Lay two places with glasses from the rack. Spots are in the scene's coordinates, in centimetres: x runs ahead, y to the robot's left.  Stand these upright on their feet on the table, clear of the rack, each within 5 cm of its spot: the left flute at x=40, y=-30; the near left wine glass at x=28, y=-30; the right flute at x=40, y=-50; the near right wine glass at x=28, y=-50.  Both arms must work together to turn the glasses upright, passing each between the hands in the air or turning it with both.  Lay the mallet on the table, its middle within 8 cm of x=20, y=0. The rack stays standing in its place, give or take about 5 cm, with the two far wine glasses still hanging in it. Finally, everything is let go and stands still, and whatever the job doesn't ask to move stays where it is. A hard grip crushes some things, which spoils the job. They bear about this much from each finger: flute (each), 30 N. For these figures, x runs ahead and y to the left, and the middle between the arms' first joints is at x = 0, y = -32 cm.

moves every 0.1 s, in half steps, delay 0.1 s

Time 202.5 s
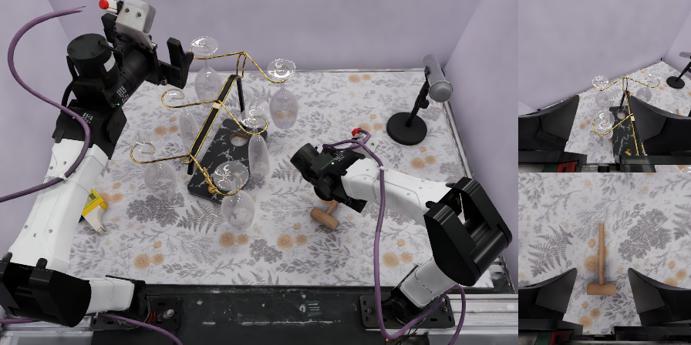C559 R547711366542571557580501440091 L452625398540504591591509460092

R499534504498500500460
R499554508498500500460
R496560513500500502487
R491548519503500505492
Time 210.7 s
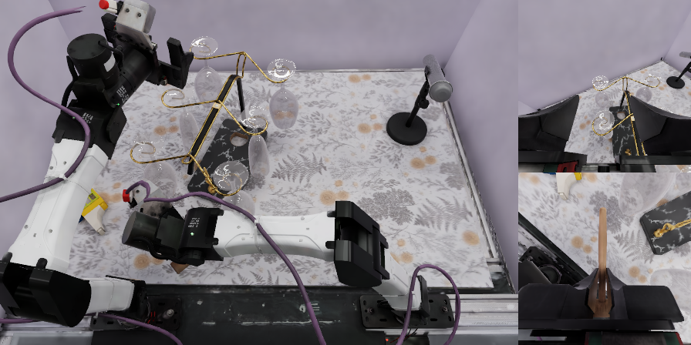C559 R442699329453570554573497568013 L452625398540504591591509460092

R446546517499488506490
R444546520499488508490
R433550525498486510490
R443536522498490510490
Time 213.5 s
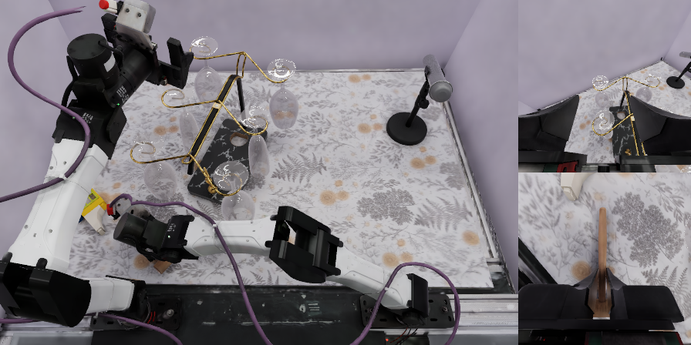C559 R424727336445571543562500578013 L452625398540504591591509460092

R506506499
R504506499
R504504499
hold
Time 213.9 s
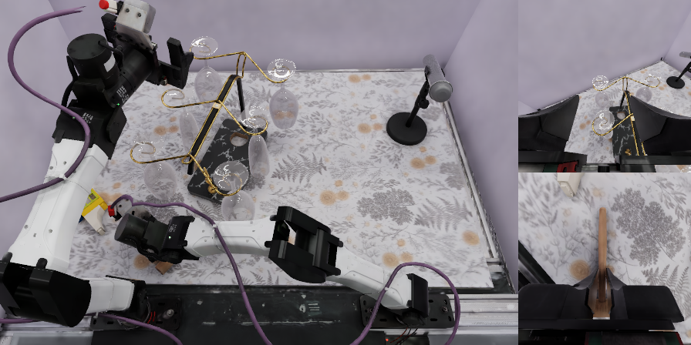C559 R425728336446572543562500578013 L452625398540504591591509460092

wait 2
R502506502
R501512504
R501512504500500498528
R499510504500500498528
R499506504500500500525
R497502504
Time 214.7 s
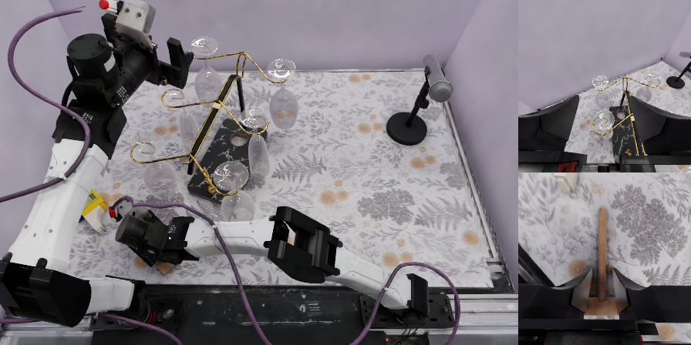C559 R425729336447573543562499578039 L452625398540504591591509460092

R497498504
R497498504
R497498504
R507470495500500500511
R519440487500500500511
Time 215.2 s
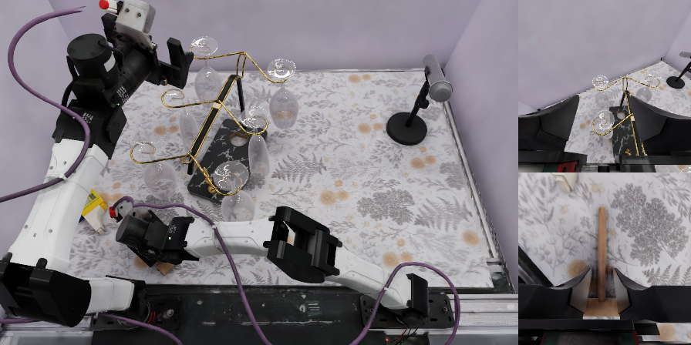C559 R425729336446573543562499578042 L452625398540504591591509460092

R528410479498502502508
R537382472497504504500
R539348472492510509500
R526362480494512513500
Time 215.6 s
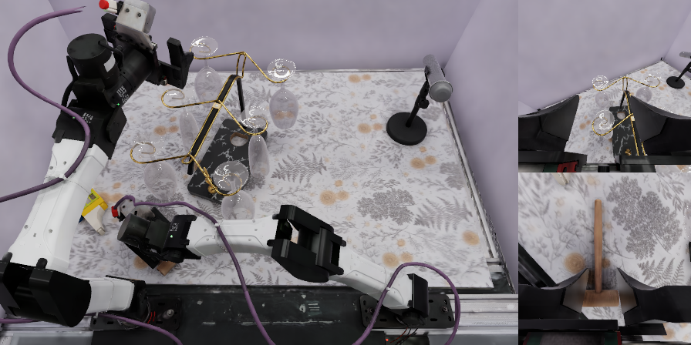C559 R430723335449574543563499578050 L452625398540504591591509460092

R530366477490516512500
R540370470486520512531
R551360464481524513531
R561330456476528520522
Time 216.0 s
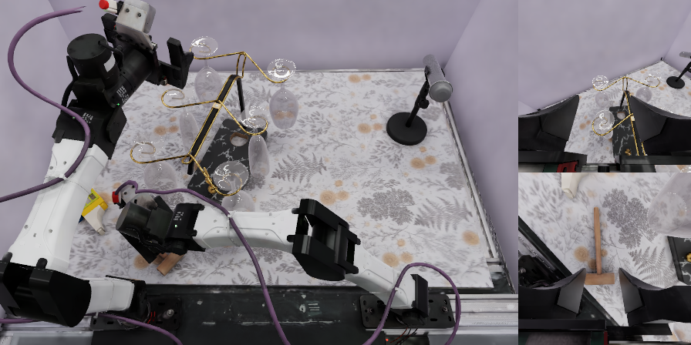C559 R434712333451576543568504573079 L452625398540504591591509460092

R543344461482522521500
R549334454479524525500
R560346446471526523500
R579356435461528524500
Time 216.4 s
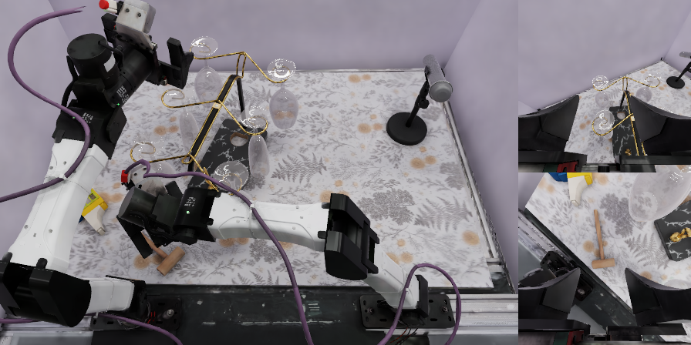C559 R440693330449574543575515564080 L452625398540504591591509460092

R565384442468522519500
R571388445464522522500
R578406449458522519500
R589426455449522515500
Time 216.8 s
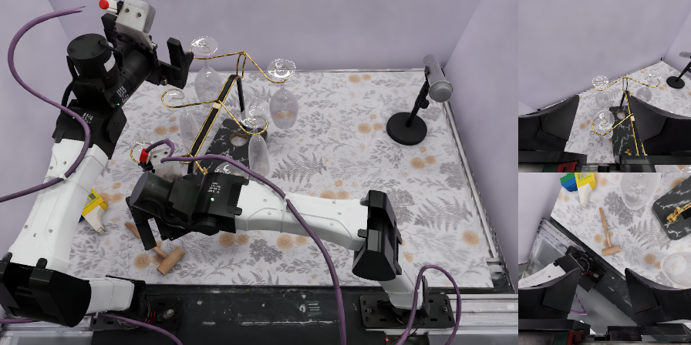C559 R448677325445574538579532552080 L452625398540504591591509460092

R598430464442524516500
R603436482440526516500
R605442494440526516500
R604454498440524516500
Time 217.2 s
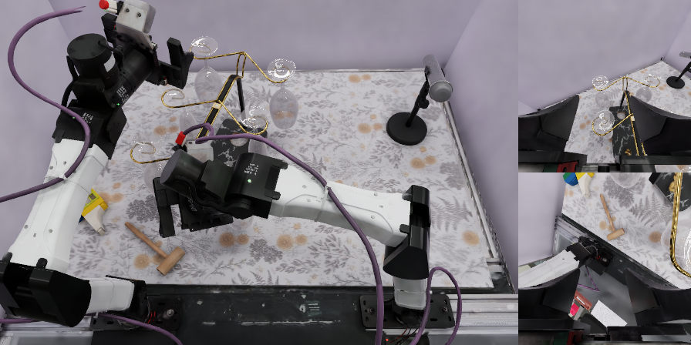C559 R461668324443578527581548533080 L452625398540504591591509460092

R600464499438522516500
R573474489453514512500
R568478492453512512500
R570480494453512514500
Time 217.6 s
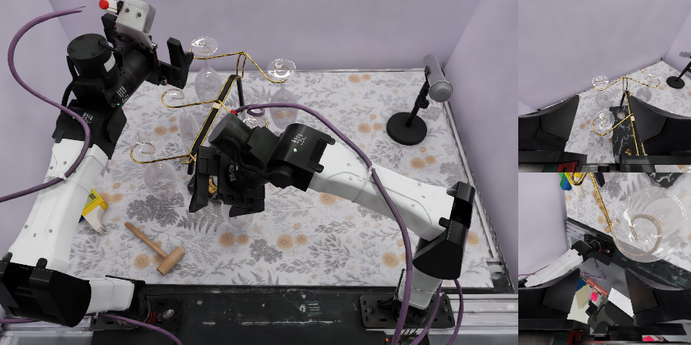C559 R472665330441579519581557513080 L452625398540504591591509460092

R563486491457508511500
R570482504457512515500
R570478504456514519500
R560484492461510515500
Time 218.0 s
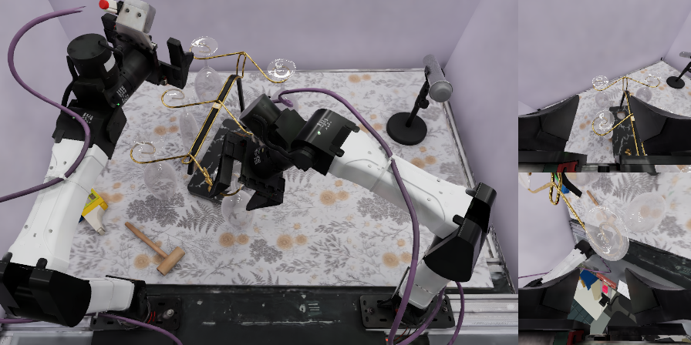C559 R482665334439579510579562496080 L452625398540504591591509460092

R561484501460512519500
R560486505458514521500
R549490497462510518500
R552492507462514520500
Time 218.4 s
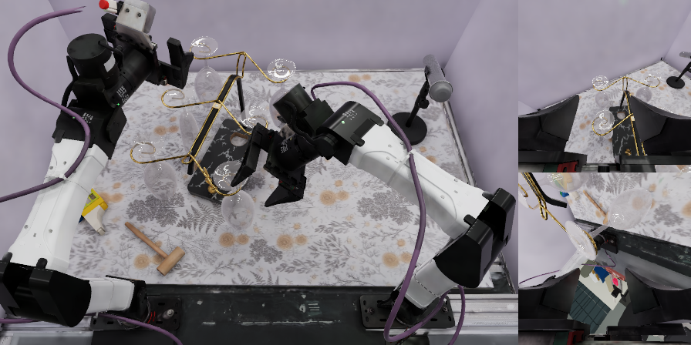C559 R492667340435576504574564477080 L452625398540504591591509460092

R551494509459516523500
R539492497466510520500
R541496507462514522500
R538494513461516524500
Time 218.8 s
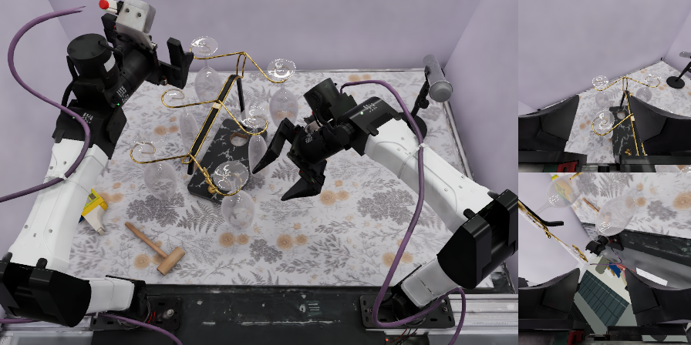C559 R501670347431572500565563458080 L452625398540504591591509460092

R543508520453520526500
R547516533449526525500
R538520537446526527500
R530524538444524527500
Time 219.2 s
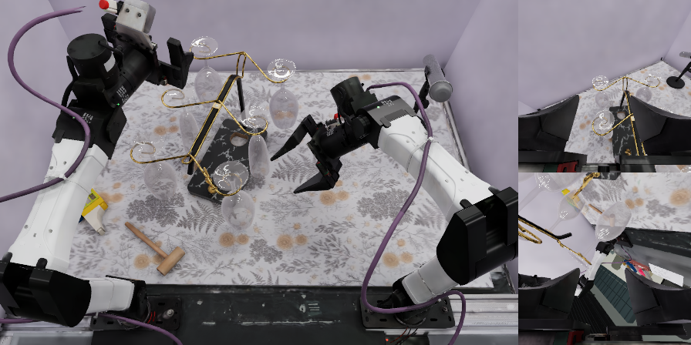C559 R509673353425567498554560441080 L452625398540504591591509460092

R521526540444524527500
R517526544444524527500
R506524546442524528500
R500524549442524528500
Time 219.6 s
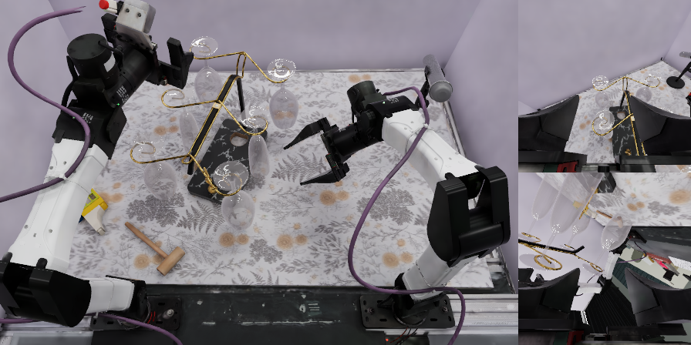C559 R514680363420560496540548422080 L452625398540504591591509460092

R484524554440522528500
R474524556438522528500
R458522552440518528500
R451510546446514527500
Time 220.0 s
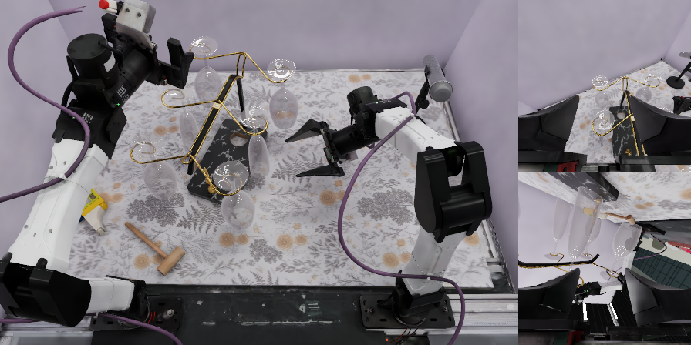C559 R513691374415551492524526407080 L452625398540504591591509460092

R448496540455510525500
R459478525468506521500
R456472517472502519500
R460472509475500518500
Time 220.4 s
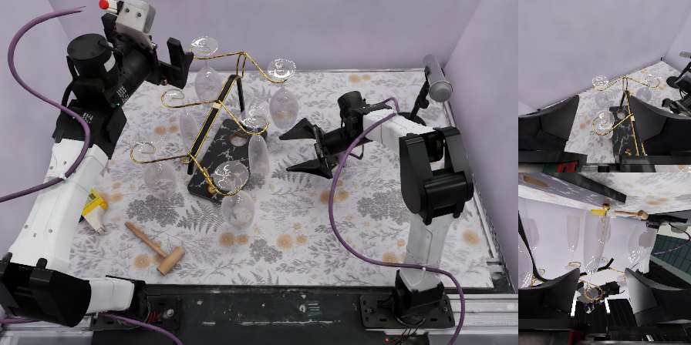C559 R509696380412546491517514402080 L452625398540504591591509460092

R462478508475498516500
R465484502475496514500
R470484499475496514500
R472480499477496514500
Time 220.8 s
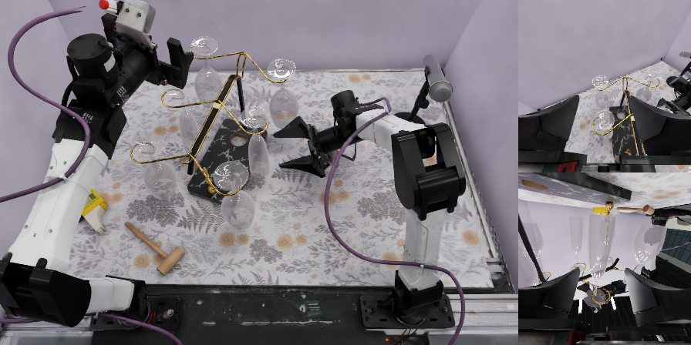C559 R505697382410543489516507401080 L452625398540504591591509460092

R472478497479496515500
R470478497479496513500
R472476495481496513500
R477474494484496511500
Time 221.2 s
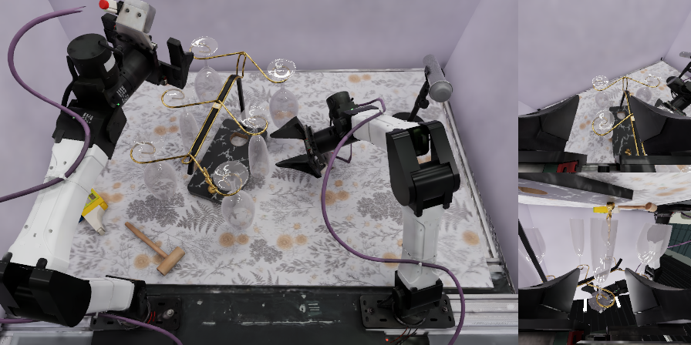C559 R503698384410541487515503401080 L452625398540504591591509460092

R483472491486496512500
R486472489488496512500
R486472489488496510500
R486474487488494510500
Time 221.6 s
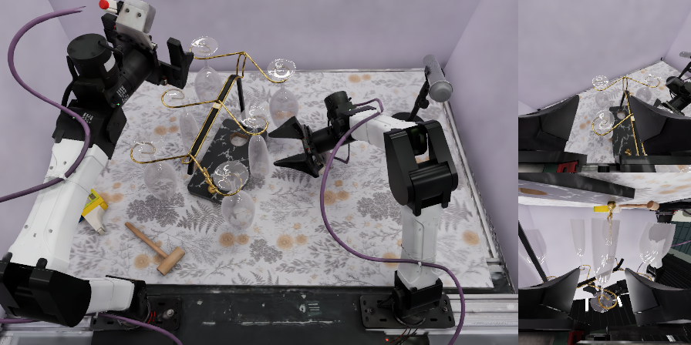C559 R502698384409540487514501401080 L452625398540504591591509460092

R488476488488494508500
R492482490491496506500
R497492491491498505500
R503502494494500501500
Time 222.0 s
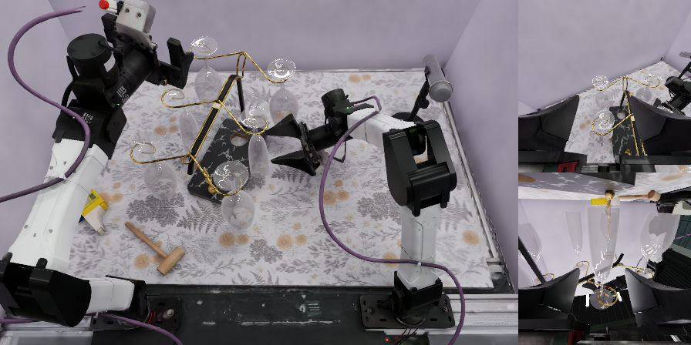C559 R500694383408536484517499401080 L452625398540504591591509460092

R503506496
R503508496
R502508498
R502506498
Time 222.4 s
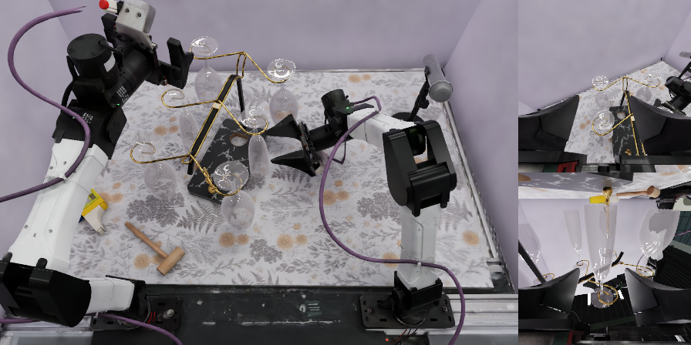C559 R500694383408535483517498401080 L452625398540504591591509460092

R502508498
R502506498
R502506498
R502506498
R502504500
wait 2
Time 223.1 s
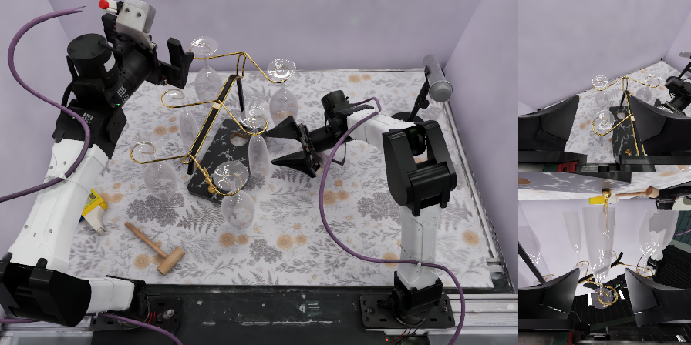C559 R501695382408535483517497401080 L452625398540504591591509460092

hold
R492500501502498498494
R482498501502496498494
R467496500503492496500
R458494499503490496500
R455490502505490497500
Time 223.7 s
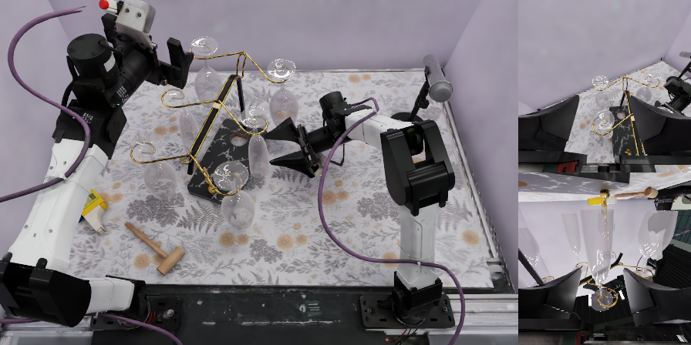C559 R498695382409535480519495402075 L452625398540504591591509460092

R469490503507494497500
R477490506507496497500
R480492509505496497500
R476492510507496497500
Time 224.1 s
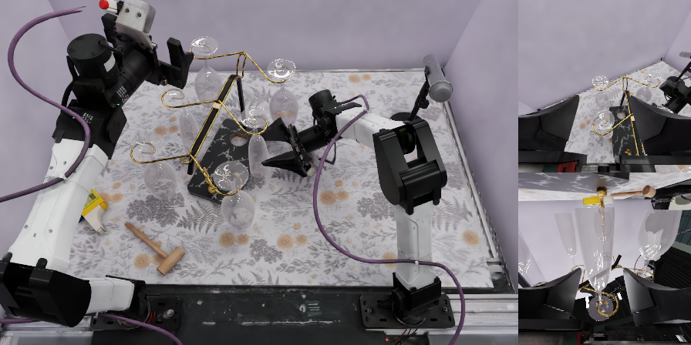C559 R494695381409536477522496403075 L452625398540504591591509460092

R472492507507496497500
R473492503507494495500
R475490504507496495500
R481490507507498497494
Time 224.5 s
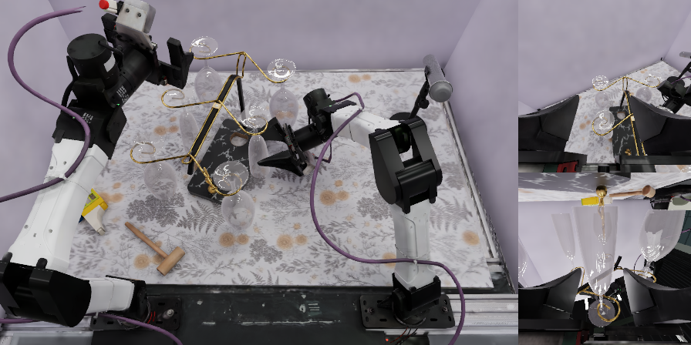C559 R491694381410536475525495403075 L452625398540504591591509460092

R489494506507498497494
R493494507507500497488
R493494507507500497492
R493494507506500499494
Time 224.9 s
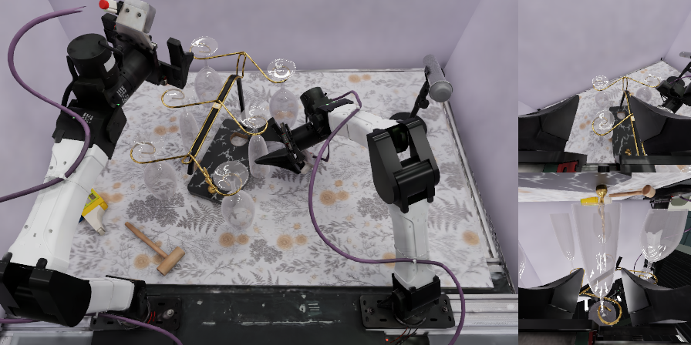C559 R490694381411537475525495403062 L452625398540504591591509460092

R493494507506500499500
R493492507506498499500
R495494505
R497498504504500501494
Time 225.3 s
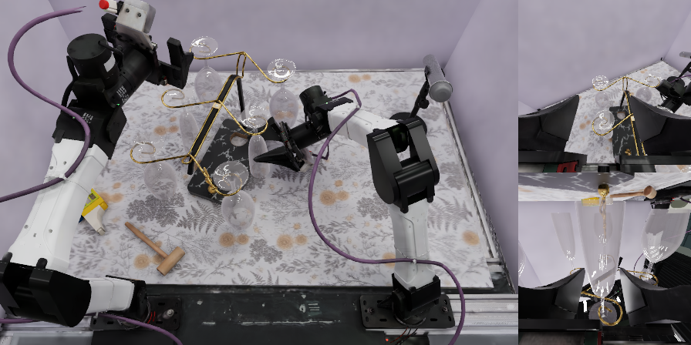C559 R490694382411538475525497403062 L452625398540504591591509460092

R500504498500500500494
R501506496498500500493
R501506496
R501506496
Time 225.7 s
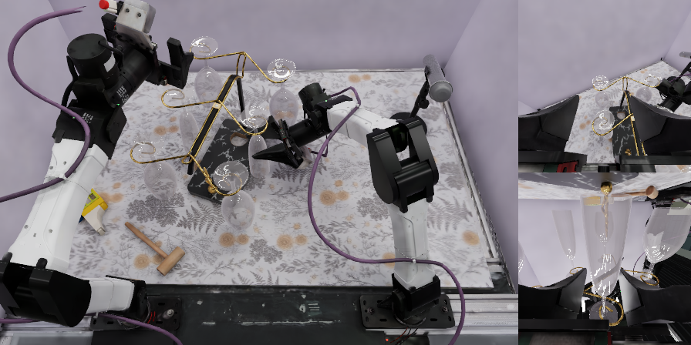C559 R489693382411538476526499403055 L452625398540504591591509460092

R503506496
R503504496
R500504498
R500500500500500500494
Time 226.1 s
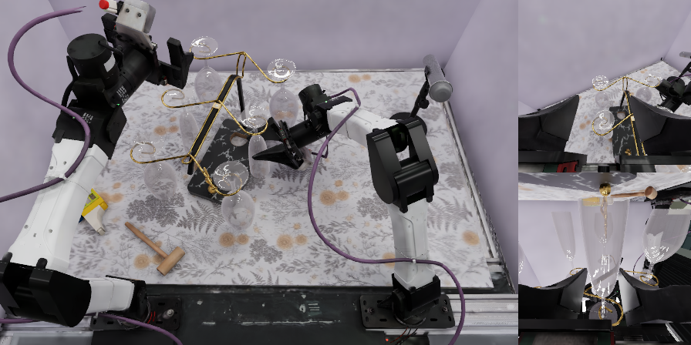C559 R490694382411538475526498403054 L452625398540504591591509460092

R500500500500500500494
R500498500500500500495
hold
hold
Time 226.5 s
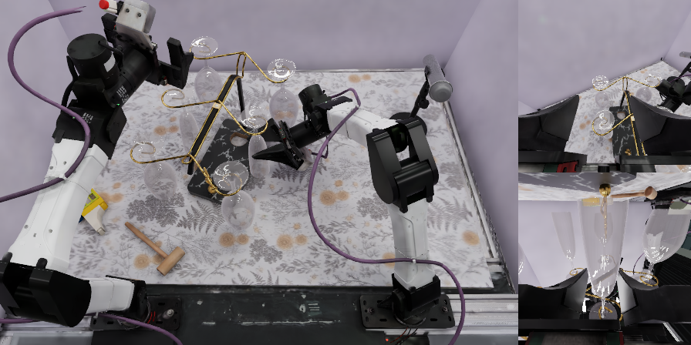C559 R490694382411538475526498403048 L452625398540504591591509460092

hold
R500500500500500500494
R500498500500500500494
R500500500500500500495
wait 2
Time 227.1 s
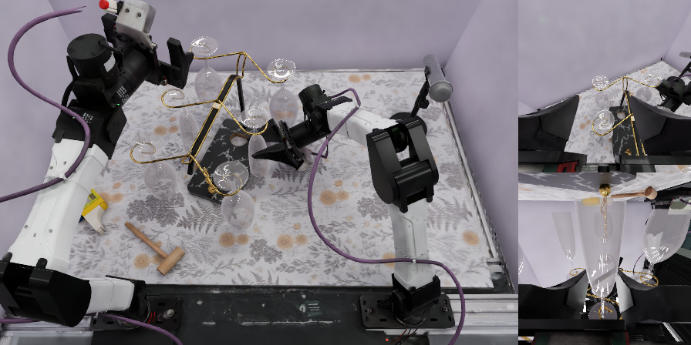C559 R490694382411538475526498403045 L452626398540504591591509460092

hold
R500498500500500500504
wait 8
R500494500
R500490500
R500484500
R502476500
R509474497
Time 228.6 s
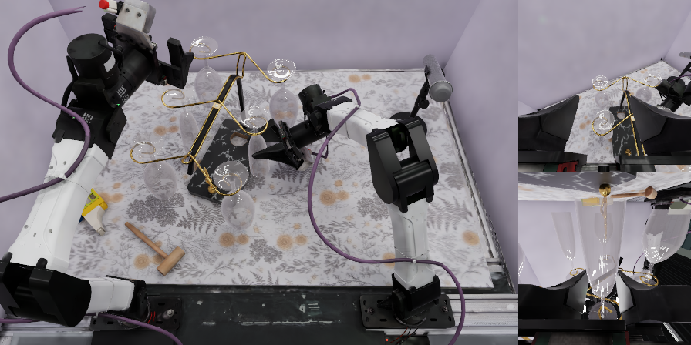C559 R490694382411538475526497403045 L452626398540504591591509460092

R515474495
R519474493
R524474490506498501500
R525474484506496501500
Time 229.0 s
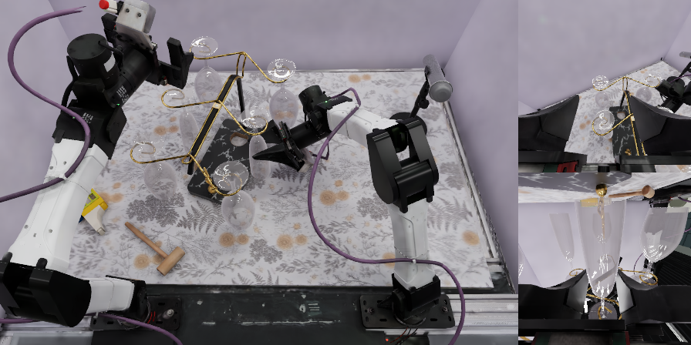C559 R490694380411538474526495404045 L452626398540504591591509460092

R528474481508496499500
R526474480506498499500
R524474478506498499500
R517476475506498499500
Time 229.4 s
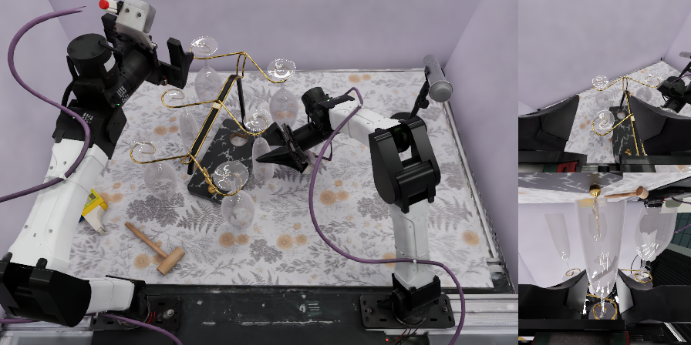C559 R492693378412539472528495404045 L452626398540504591591509460092

R513476474507498497500
R506476475507498497500
R502476476505498497500
R498476479
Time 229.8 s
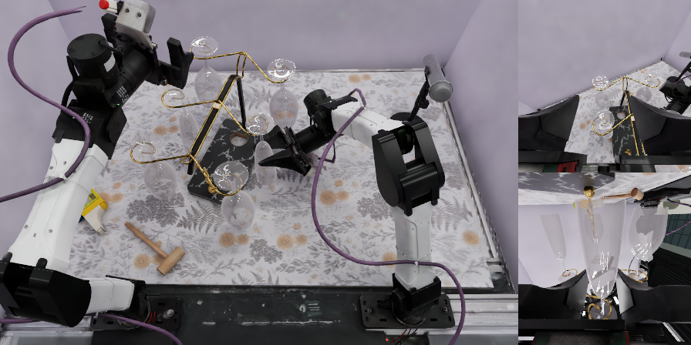C559 R494693375413541471529494404045 L452626398540504591591509460092

R490476478503498496500
R483476481
R478476486503498496500
R478476496501502496500
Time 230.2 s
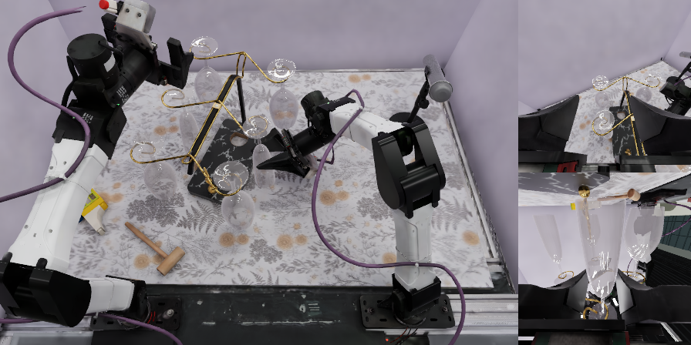C559 R491693372414542469531494405045 L452626398540504591591509460092

R479476504501504494500
R475476514501504494500
R474476522501504492500
R476476530499506492500
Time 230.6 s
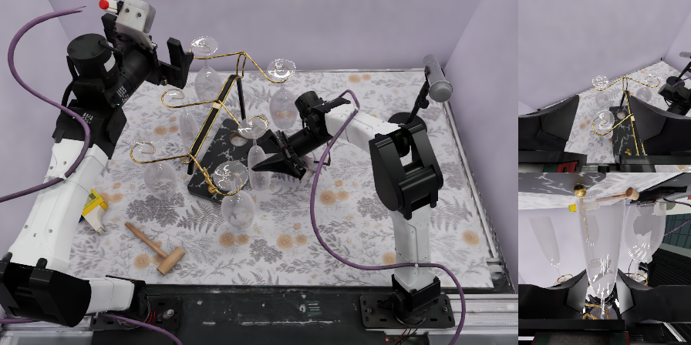C559 R488692372415543469531493405045 L452626398540504591591509460092

R480482535495506491500
R486496536492508490500
R491500539490508490500
R497500538489510492500
